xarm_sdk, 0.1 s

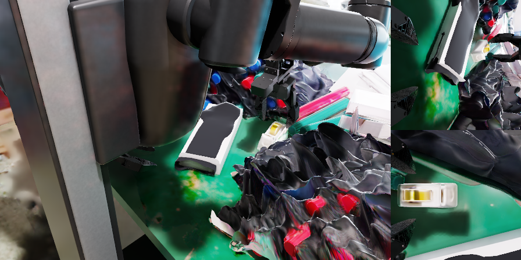R 452 -39 75, 11 2 -99, -16 99 0, 76. L 96 119 47, 73 -52 -44, -58 -81 0, 70. Camera -402 -561 716, 57 59 -57, 72 -70 0
right.set_servo_cartesian([452.4, -39.1, 74.7, 179.9, 6.3, -170.5])
right.set_gripper_position(696)
left.set_servo_cartesian([96.2, 118.5, 47.3, -180.0, -63.9, -35.4])
left.set_gripper_position(648)

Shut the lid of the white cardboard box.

right.set_servo_cartesian([453.0, -38.7, 49.7, 179.8, 6.3, -170.5])
right.set_gripper_position(703)
left.set_gripper_position(642)
